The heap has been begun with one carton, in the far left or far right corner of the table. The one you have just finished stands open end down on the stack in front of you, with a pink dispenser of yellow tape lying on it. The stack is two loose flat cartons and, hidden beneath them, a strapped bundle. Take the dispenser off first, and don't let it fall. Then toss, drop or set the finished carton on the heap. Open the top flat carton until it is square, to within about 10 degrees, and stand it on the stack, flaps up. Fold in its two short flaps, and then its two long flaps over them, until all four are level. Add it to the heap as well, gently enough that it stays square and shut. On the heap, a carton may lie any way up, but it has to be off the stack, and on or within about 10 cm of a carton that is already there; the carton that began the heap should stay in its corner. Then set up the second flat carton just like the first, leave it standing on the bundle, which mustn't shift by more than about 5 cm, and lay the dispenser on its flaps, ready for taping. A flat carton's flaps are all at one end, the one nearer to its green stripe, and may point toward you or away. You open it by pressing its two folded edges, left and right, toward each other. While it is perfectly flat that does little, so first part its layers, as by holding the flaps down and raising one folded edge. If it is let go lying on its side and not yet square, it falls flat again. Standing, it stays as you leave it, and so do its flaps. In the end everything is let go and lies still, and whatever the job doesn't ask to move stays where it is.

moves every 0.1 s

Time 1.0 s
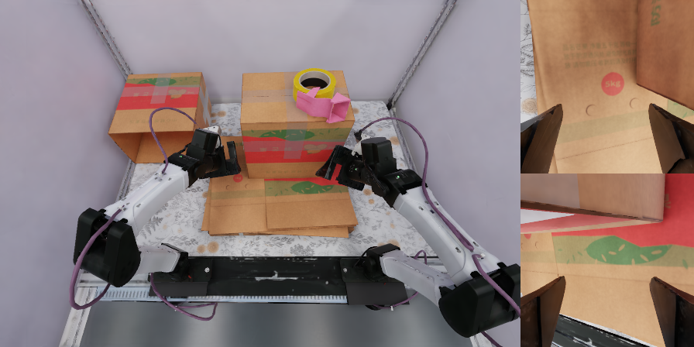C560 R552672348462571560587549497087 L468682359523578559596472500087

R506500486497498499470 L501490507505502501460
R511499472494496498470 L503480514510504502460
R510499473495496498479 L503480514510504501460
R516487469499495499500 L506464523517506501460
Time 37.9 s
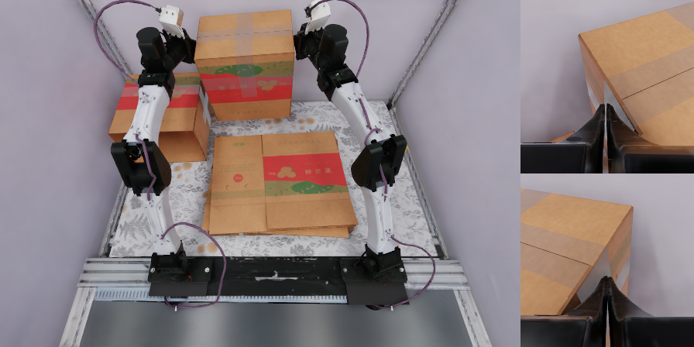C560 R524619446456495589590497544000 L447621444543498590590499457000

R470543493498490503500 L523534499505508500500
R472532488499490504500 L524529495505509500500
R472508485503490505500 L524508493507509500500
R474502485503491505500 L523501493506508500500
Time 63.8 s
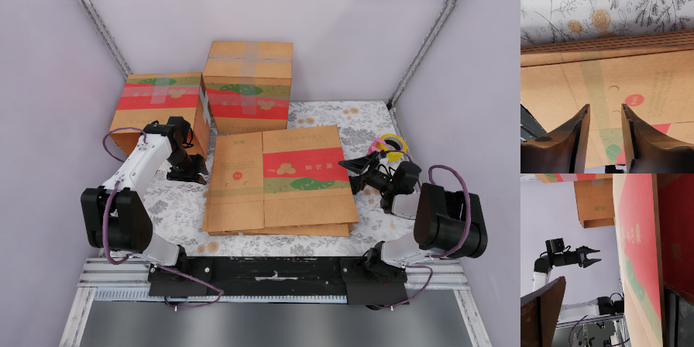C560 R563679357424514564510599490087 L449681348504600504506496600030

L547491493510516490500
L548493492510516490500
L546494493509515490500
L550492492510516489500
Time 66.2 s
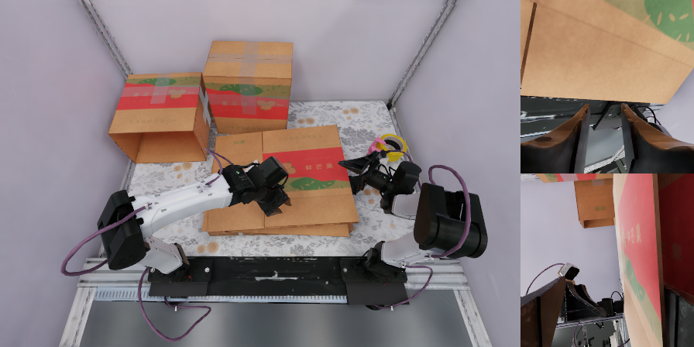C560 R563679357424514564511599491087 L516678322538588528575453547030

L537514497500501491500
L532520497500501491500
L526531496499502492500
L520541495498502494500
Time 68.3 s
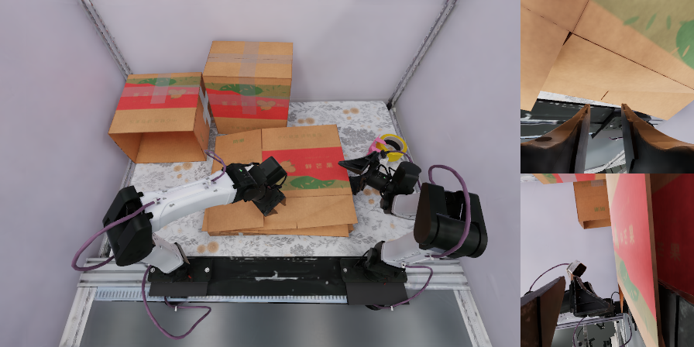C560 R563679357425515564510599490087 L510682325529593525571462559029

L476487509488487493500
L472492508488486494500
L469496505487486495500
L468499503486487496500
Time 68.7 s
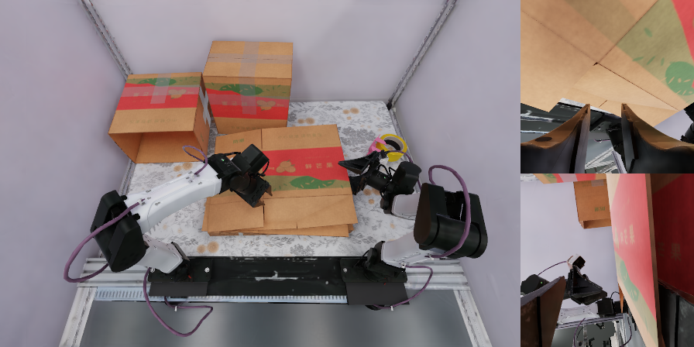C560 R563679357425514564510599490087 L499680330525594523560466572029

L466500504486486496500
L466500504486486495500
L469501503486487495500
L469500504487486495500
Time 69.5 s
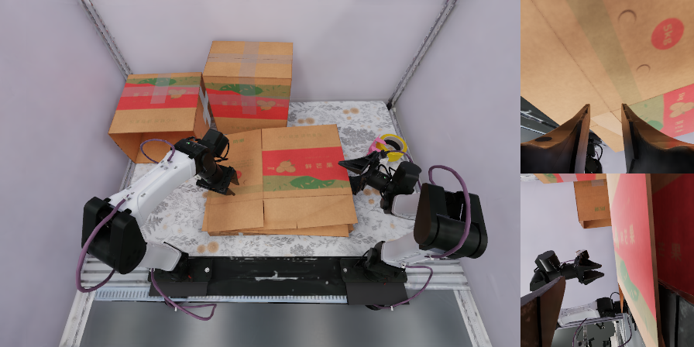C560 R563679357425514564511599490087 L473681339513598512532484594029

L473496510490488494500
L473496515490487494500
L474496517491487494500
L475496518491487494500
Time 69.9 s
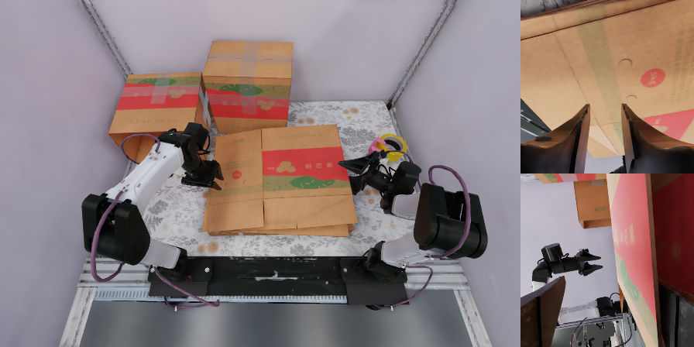C560 R563679357425514564510599490087 L462681343510599507517491598029

L474498518493488493500
L474499520494488493500
L473501522495488492500
L479512519497492491500
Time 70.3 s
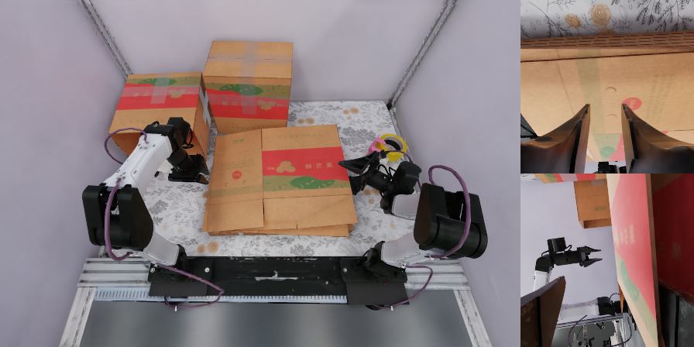C560 R563679357424514564510599490087 L449683349508600502500498600029

L487520515500496489500
L494525511502499488500
L500523509502500488500
L506522507501501489500
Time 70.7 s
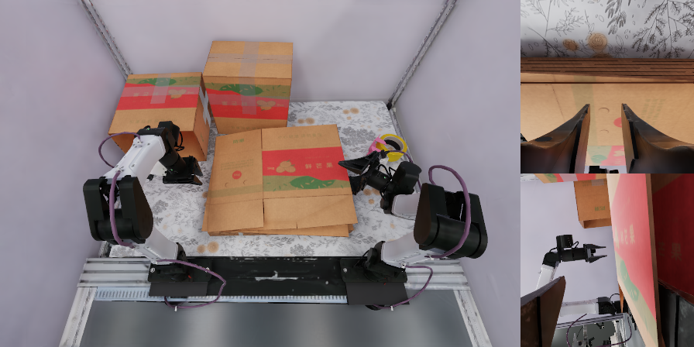C560 R563679357424514564510599490087 L443689350511599500496500600029

L511519506501501490500
L513518504501501490500
L513516503501500490500
L513514504501500490500
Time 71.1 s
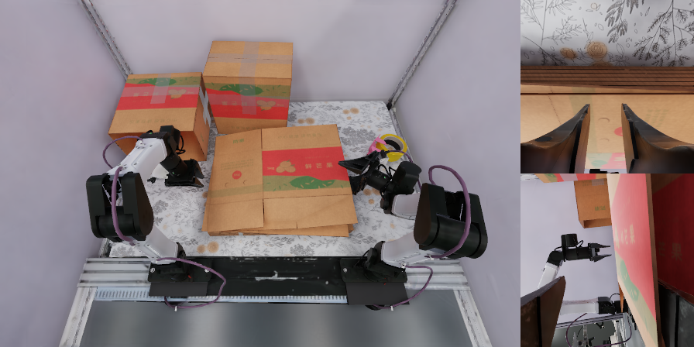C560 R563679357424514564510599490087 L444693350512599500496500600029

L512513504501500491500
L512513503500500491500
L512513502500500491500
L512511502500500491500
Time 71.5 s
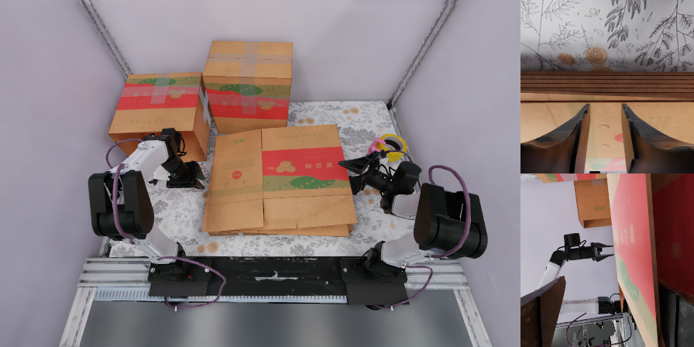C560 R563679357424514564510599490087 L444696350513599500496500600029

L512508502500500491500
L512505503500500491500
L512504503500500491500
L512504502500500491500
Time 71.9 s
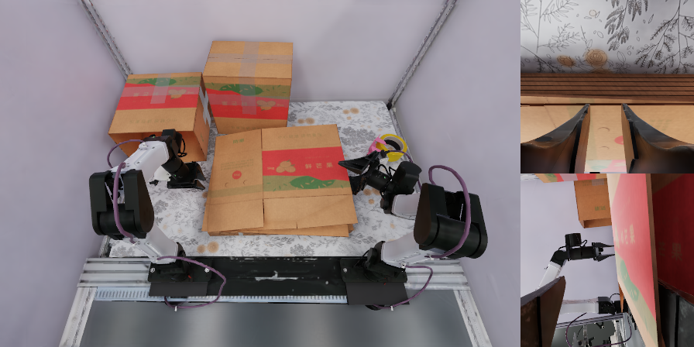C560 R563679357424514564510599490087 L444697350514599500496501600029

L512504502500500491500
L510503502500500492500
L508501502500500494500
L505499502501500496500
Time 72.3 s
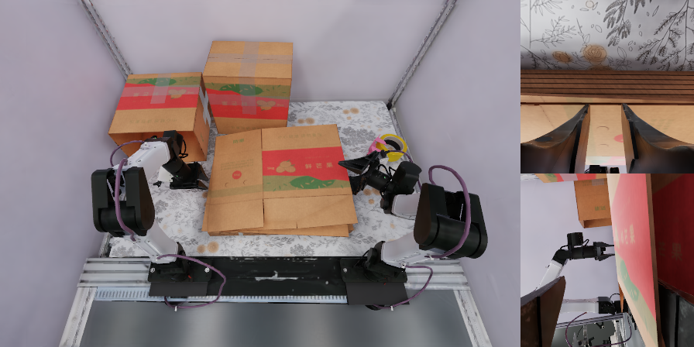C560 R563679357424514564510599490087 L447698351519598500497501600029

L502498501
hold
hold
hold
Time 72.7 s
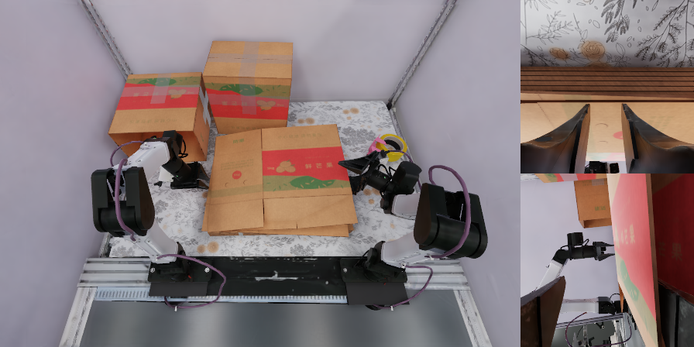C560 R563679357424514564510599490087 L447698351521598500497501600029

hold
hold
R500508498493499497500 L500502499500499501540
R499516496486498493500 L500504500500499501540
R500519496482497488500 L501506499500499502540
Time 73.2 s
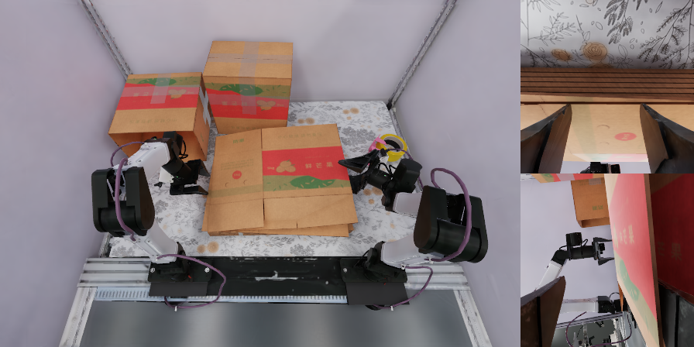C560 R563678358424518562514598488087 L447699351521598500497501600070

R501522494479497485500 L501506501500499502519
R501524494477496483500 L502508500499499503515
R501524494476496481500 L503509499499498503506
R498518494477496482500 L505509498498498502500
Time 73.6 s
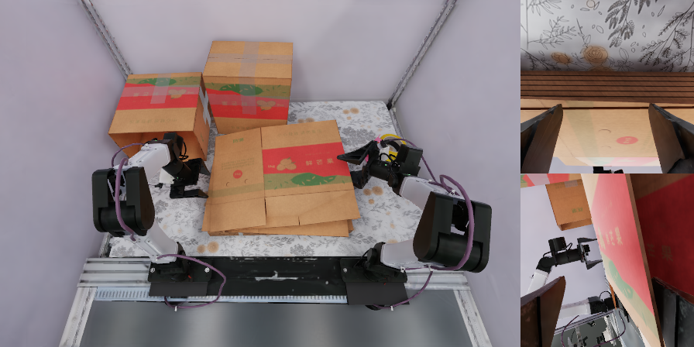C560 R564678361426536557529593478087 L447700350521598500496501600087

R494513493478497484500 L508508498498499500500
R491511490478499487500 L510504500
R488509489479500489500 L510503500499500499500
R486501490480504490500 L508503500
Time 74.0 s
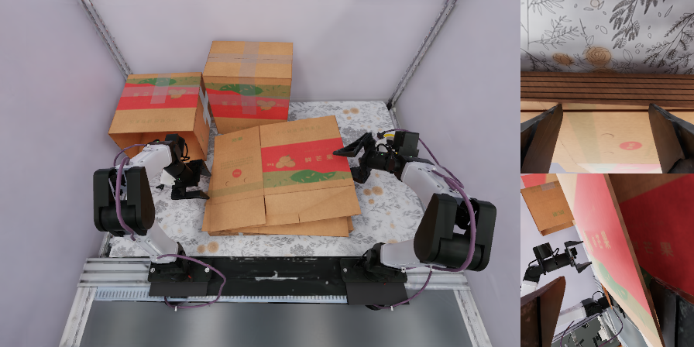C560 R562676363431552551541585467087 L448701350521598499496502600087

R485492492482508491500 L507503500499500500500
R483480495486510492500 L506503499
R480472496489510494500 L506503499499499501500
R481477495490507496500 L506503499
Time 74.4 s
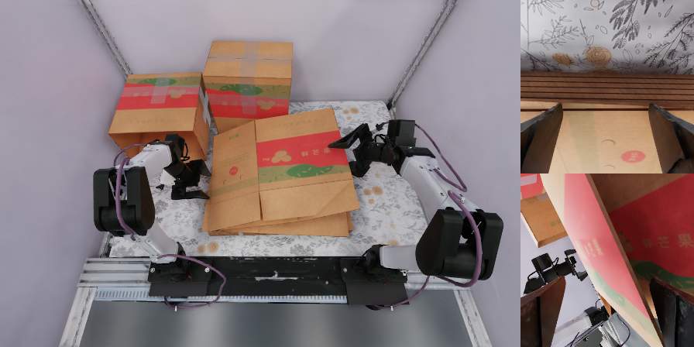C560 R557667364439560553546580462087 L448701350521598499496502600087

R481484491488514499500 L505504499498499502500
R484490488486521501500 L503504499498499504500
R485490485486527501500 L503504499498499505500
R485489485487529502500 L502504500498499506500
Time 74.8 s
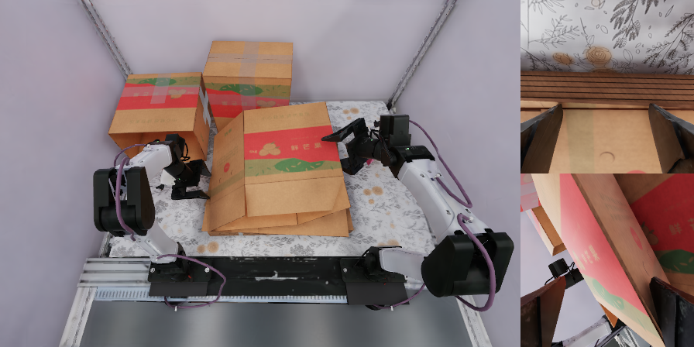C560 R550657362446560558539580454087 L448701350521598499495502600086

R482494487489531505500 L503504500499500506500
R480497491491533507500 L502504500499500506500
R488506495492526505500 L502504500499500505500
R489505501496525506500 L502503500499500505500
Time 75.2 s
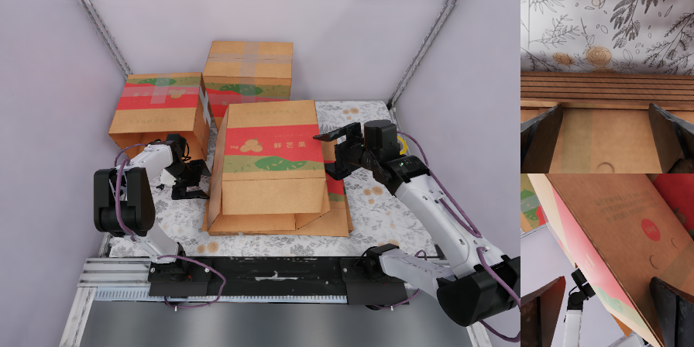C560 R541651358454559566523580444087 L448701350519598499495502600086

R493505506499524505500 L503503500499500505500
R491506506501523504500 L503502500499500505500
R494507505501519503500 L503502500499500504500
R497510505500515501500 L503501501499500503500
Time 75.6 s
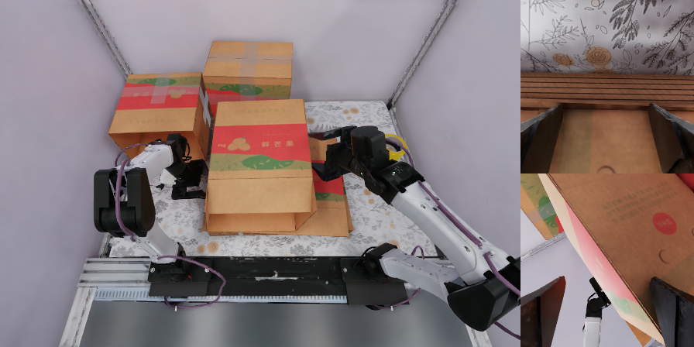C560 R536648357460555574509582444087 L448701350518598499496501600086

R500513505500512499500 L503500502
R499515503500509498500 L504500502
R498516502500507498500 L504499502500499502500
R498516501499506497500 L504498503
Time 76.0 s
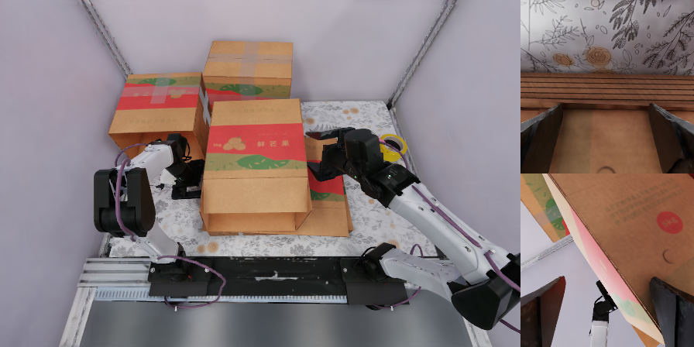C560 R534647357462553576505583445087 L448701350518598499496501600086

R498516500499505497500 L504498503
R498517499499505497500 L504497504
R500517500499504497500 L504497504
R502518501498504496500 L504497504
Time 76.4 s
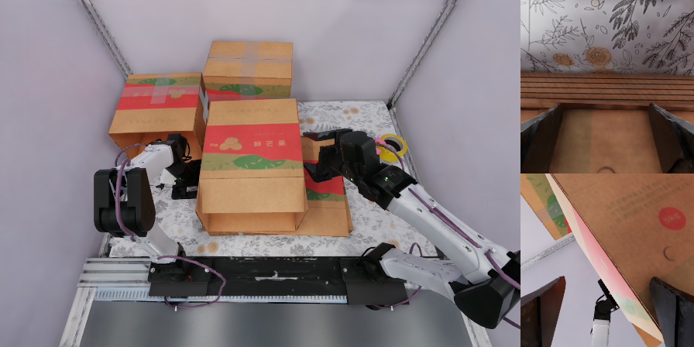C560 R531647356462551577504584446087 L448701350518598499496501600087

R505519502498504496500 L504497504
R505519502498504495500 L504497504
R505519502498504495500 L503498504
R505519502498504495500 L503498504
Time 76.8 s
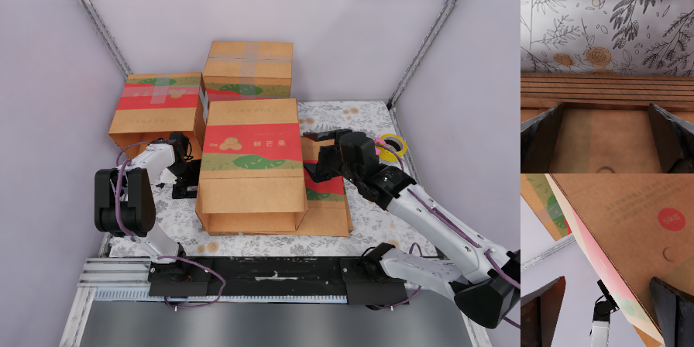C560 R531647357463551577503584446087 L448701350515599499495502600087

R505517502498504496500 L503498504
R504512502498503497500 L503498503
R502507502 L503498504
R500504502 L502499503
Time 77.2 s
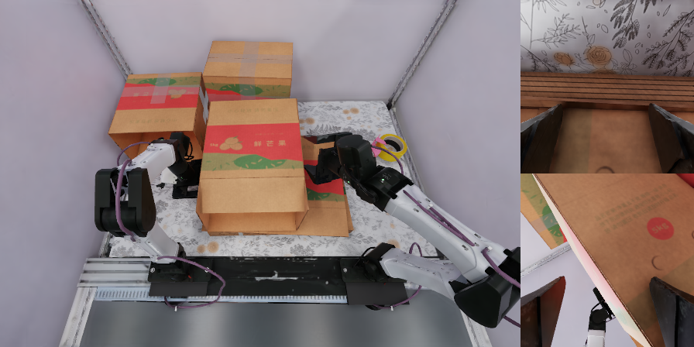C560 R533651357467554578504583445087 L448701350514599498495502600087

R500503500 L502499503
L502499502
L502499502
L502499502
L502499502
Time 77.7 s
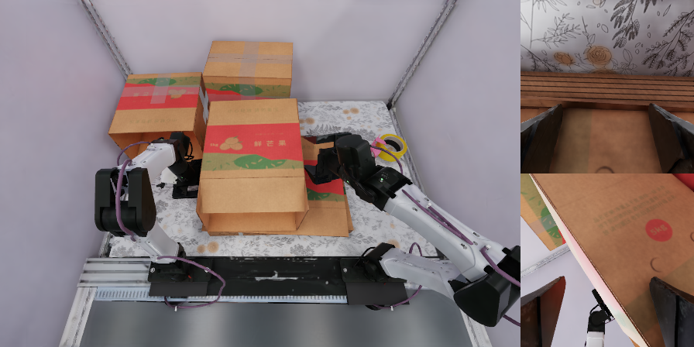C560 R533651357468554578504583444087 L448701350514599498495503600087

L502499502
L502499502
hold
hold
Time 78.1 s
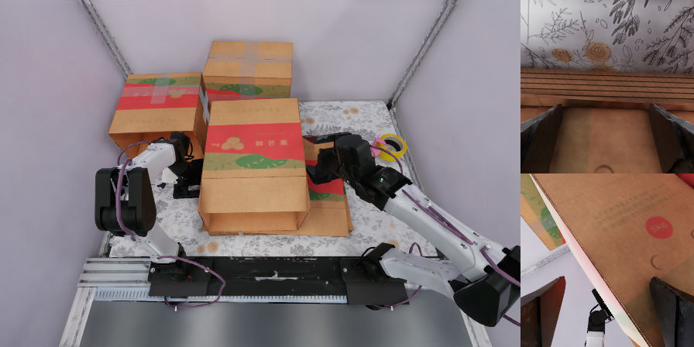C560 R533651357468554578504583444087 L449700350516599498495503600087

hold
hold
hold
R496496502505494503460 L494494500501502500500
R493493505510489506460 L490488499501503499500
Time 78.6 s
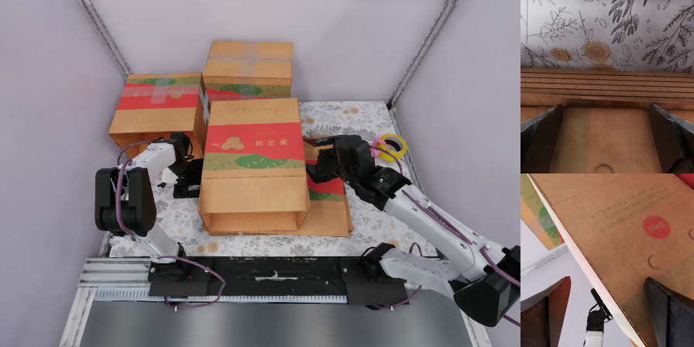C560 R532653357466554577505583444062 L450700351516599499495502600087

R493501509515486508460 L488480503508505498500
R495504514520484510460 L487475506515506497500
R497515514519484509460 L486475503518506498500
R498518513518484507471 L487476500520506499500
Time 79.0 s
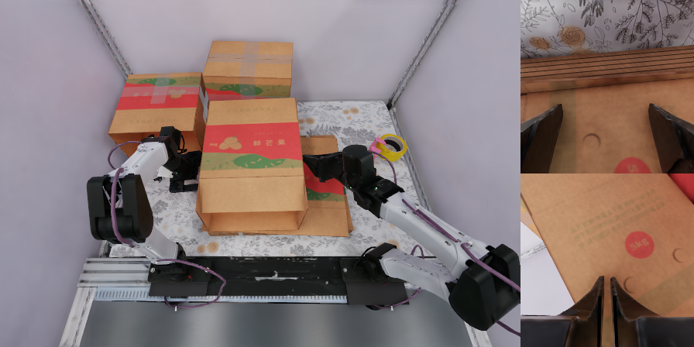C560 R533661358456547577505587450006 L448693355522597511498490599087

R496511512516486506493 L490486494515505500500
R495510510516484506500 L491490493515506499500
R496509509517483507500 L491489496517507499500
R496507508519481508500 L490486498521507498500
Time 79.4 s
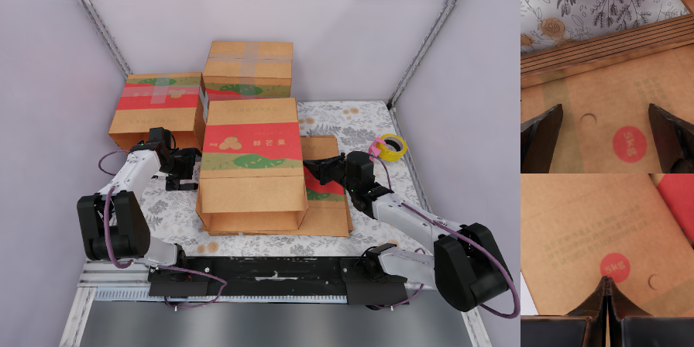C560 R535673361445539574506590457000 L447686356528591529501469595087

R494502506521479509500 L491484500523507498500
R490490504525477511500 L493486501525508498500
R489482502528476512500 L495489502526508498500
R489481499529475512500 L497494501527508498500
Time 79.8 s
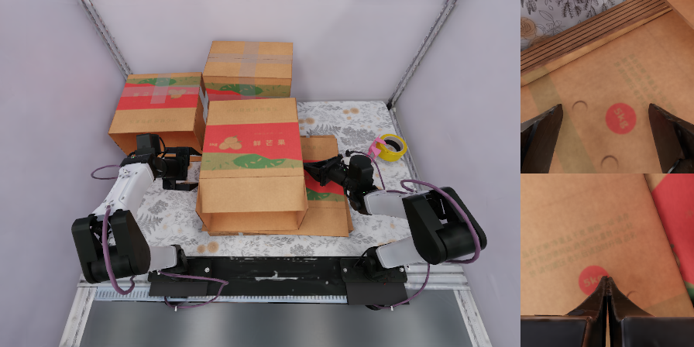C560 R533679363430526567504594467000 L446681357535580548503448585087

R490480497530475511500 L497495501528508498500
R493483498523482508500 L498495501528508498500
R497485500516489504500 L497495502529507498500
R499481503513495502500 L498494503530507498500
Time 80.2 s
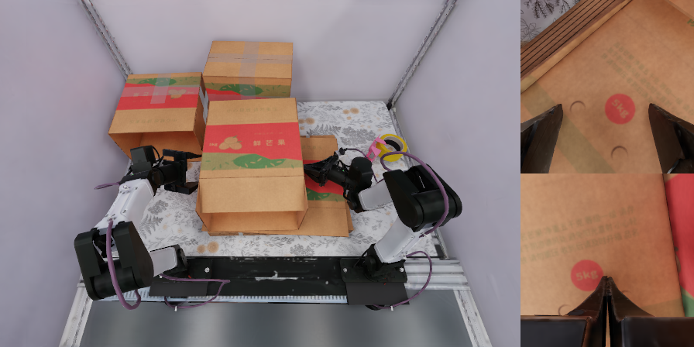C560 R531680362420513558501598478000 L446680357544565563503429571087

R500483505511497501500 L498493503531507498500
R501486506509498500500 L498491504531507498500
R501488506509499500500 L497489503532506499500
R501488507508499500500 L498487503533506499500
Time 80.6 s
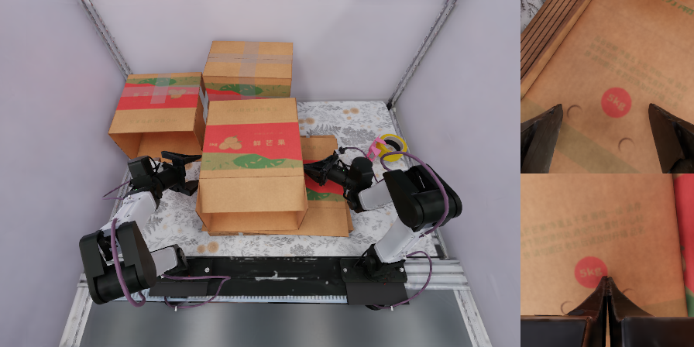C560 R531679362419511557500598481000 L447679358552544573502414550087

R502489507508499500500 L498486503533506499500
R501490506507499500500 L498483503533506499500
R501494504505499500500 L498480503532505499500
R500498501 L497480501526503501500
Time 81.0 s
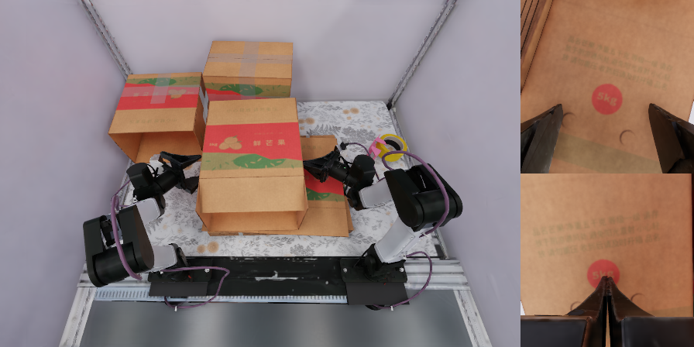C560 R532676363418507557500599488000 L448677360559522578500404527087

L497486499519501501500
R500502500 L496494497512499501500
R500503501 L496505496506498500500
R500502501 L495512496502497498500
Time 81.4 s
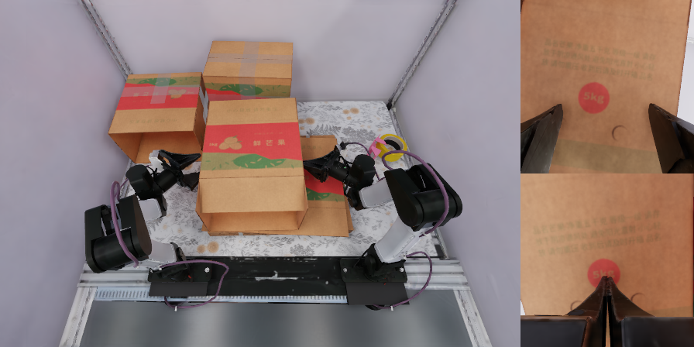C560 R532676363418507557501599488000 L448674360562512578500401515087

L495513496501496498500
L494510496501496499500
L495507496501495500500
L494503497502495501500
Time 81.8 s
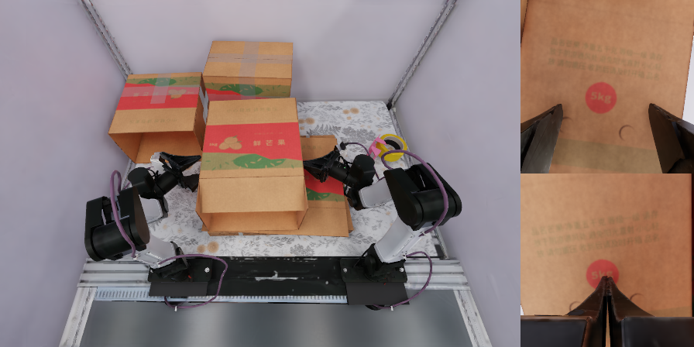C560 R532676363418507557501599488000 L448676360563510577498401514087

L495505497501495501500
L495506497500495501500
L495507497499495501500
L495506498499495500500
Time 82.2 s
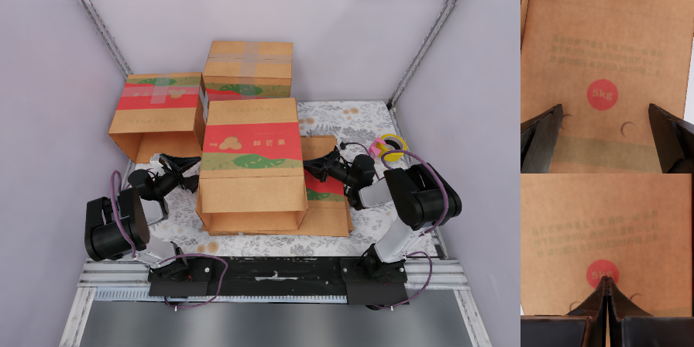C560 R532676363418507557501599488000 L448677359562510578498401514087

L495503501500496501500
L496501502500497501500
L497500503
L498500502
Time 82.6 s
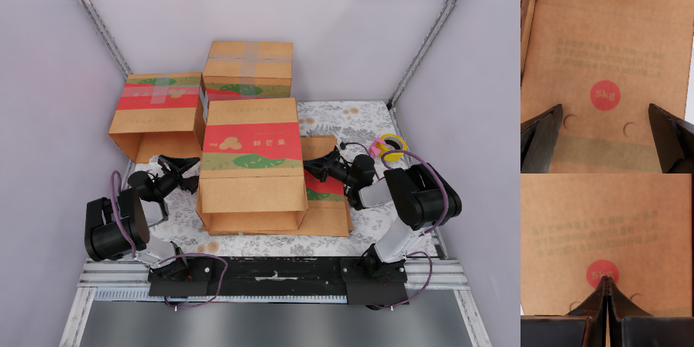C560 R532676363418507557501599488000 L447677359560510579498401514087

hold
hold
hold
hold
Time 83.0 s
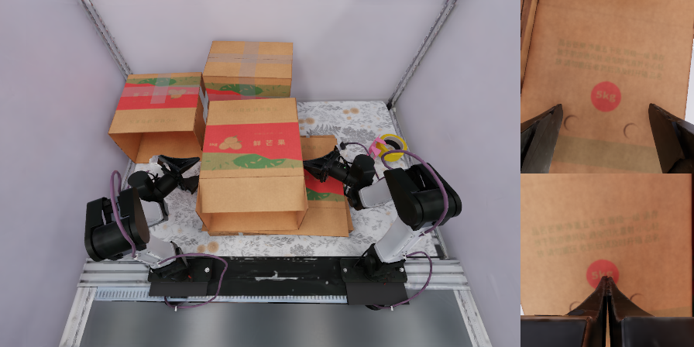C560 R532676363418507557501599488000 L447677359559511580497401515087

hold
hold
hold
L500498500
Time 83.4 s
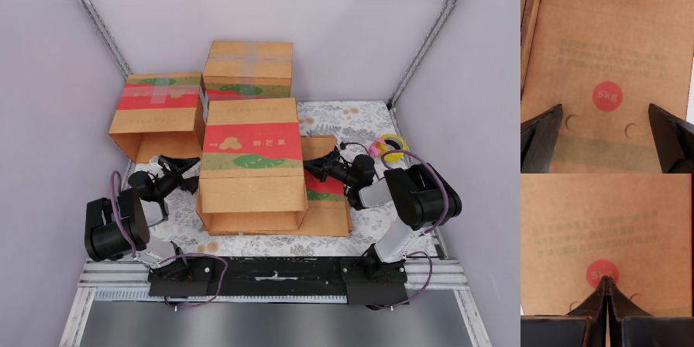C560 R532676363418507557501599488000 L447678359559511580498401516087

L500498500
L500498501
hold
R496499501499501500500 L504498502501502500500
R492499501500502500500 L509498503501505500500
R487498499 L514498504501507500500
R483498497500500501500 L517498505501509499500
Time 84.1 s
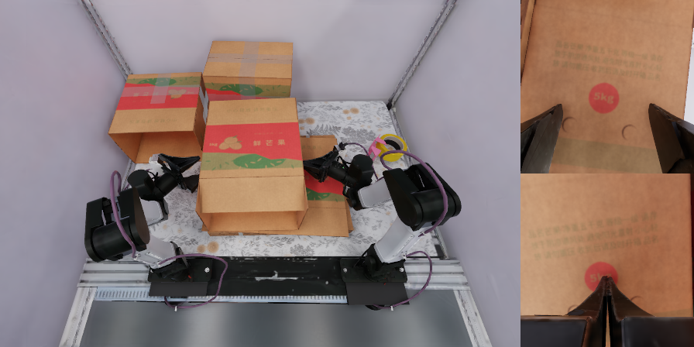C560 R530676363419508558501599487000 L448677360561510579499401514087

R483497494501497501500 L520501500500511498500
R486496492502495501500 L519502495499511498500
R487497490501494501500 L518502491498511497500
R484498488500493501500 L522503488497513497500
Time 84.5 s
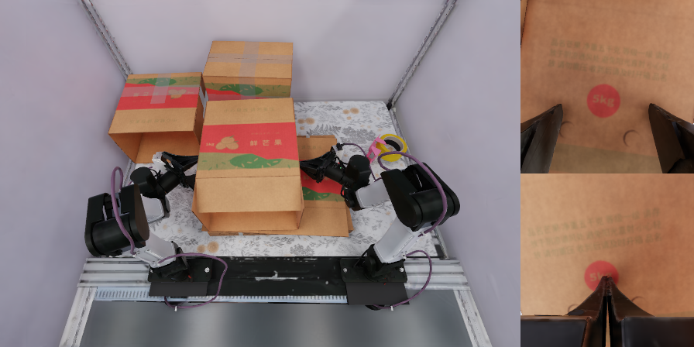C560 R528676363418508557500599486000 L449677361563510577499401514087

R485493488499493501500 L522498487495513496500
R485487487498494500500 L521493486494512495500
R485477484499493500500 L520483484494512496500
R485467482500492501500 L520475482494512495500
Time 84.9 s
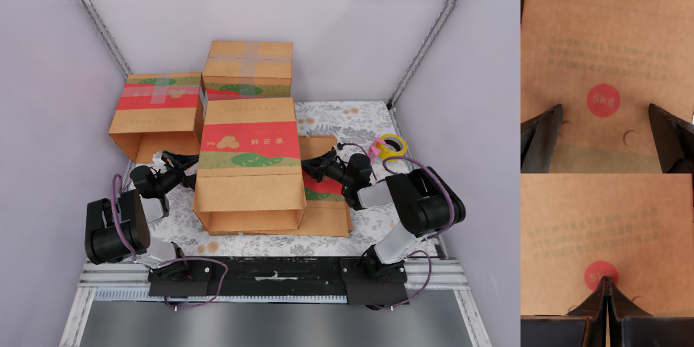C560 R529674363420511558501599483000 L450674360564512576498401517087

R485461480500491502500 L520470481494512495500
R485463479498491502500 L521472481493512495500
R486471477494490502500 L522481479489513495500
R487479476491490501500 L522487479486513495500
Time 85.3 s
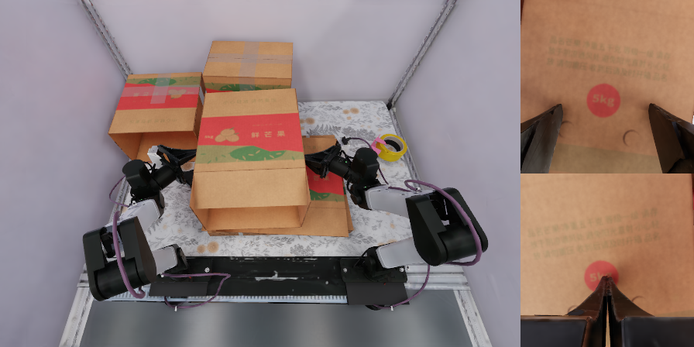C560 R529664361420511559500598482000 L451665358564513576499402518087

R488484475489489501500 L523489478484513494500
R490485475487489501500 L524490477483513493500
R491484474487489501500 L525488476482513493500
R492483473486489502500 L526486476482513493500
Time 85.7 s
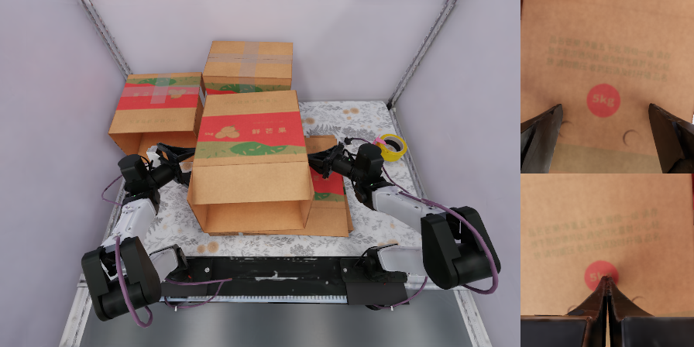C560 R530660359421518558500596472000 L452661355565521573498404529087

R493482472485488502500 L527484477482513493500
R493482472483487502500 L527483478481512492500
R493480473482487503500 L527482480480512492500
R494478474480487503500 L527479482479511492500
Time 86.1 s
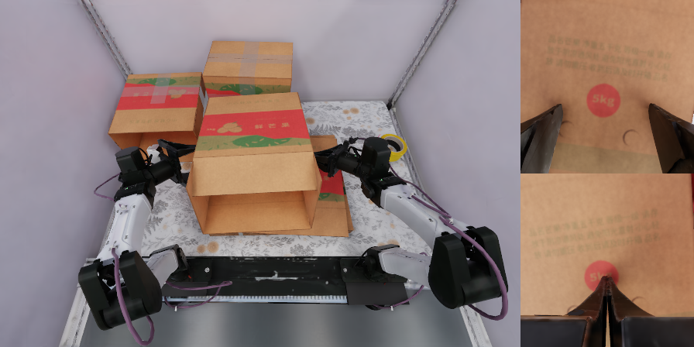C560 R533656357421526556501591459000 L454656353566530568498409542087

R494477474479487504500 L527476484478511492500
R494475474479486504500 L527475484477511492500
R494475474478486505500 L527477485476511491500
R494475473477486505500 L527480486474511490500
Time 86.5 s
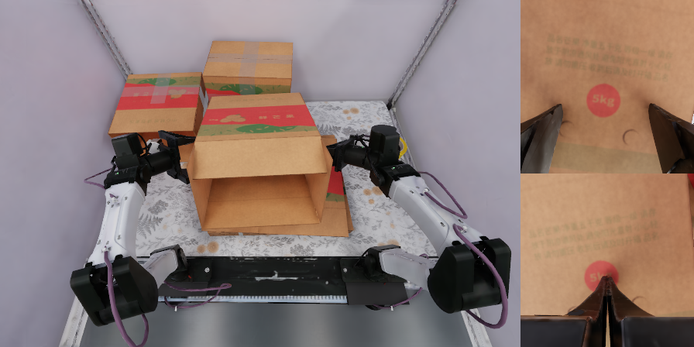C560 R536649357422535552500583444000 L457647352568539561498417555087

R494476473476486506500 L527483486473510490500
R494477473475487506500 L527482486473509490500
R494480475474487507500 L527482486473509490500
R495482475474488507500 L527481487472508490500
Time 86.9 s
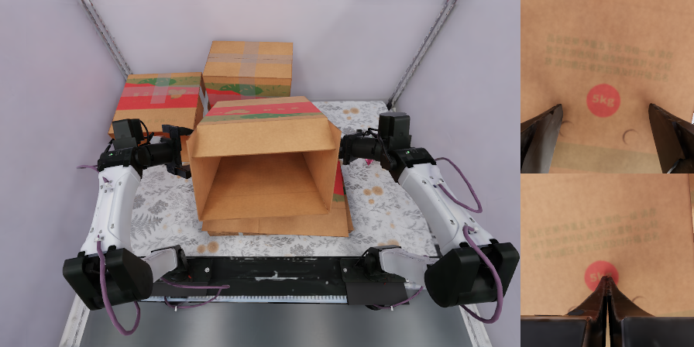C560 R539642356422544545500571429000 L460642352570549551499428570087

R495484476473488507500 L527482488471508489500
R495484476473489506500 L527484488471507489500
R495484476473489506500 L527486488470506488500
R495484476473490507500 L527486489470506488500
